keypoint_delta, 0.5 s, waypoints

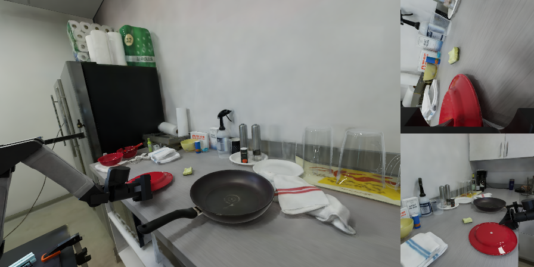R -284 377 687, 55 35 75, 8 88 -47, 44. Camera 406, -2 21 98, 99 11 0

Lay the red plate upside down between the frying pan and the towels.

R506470451501526496503523475
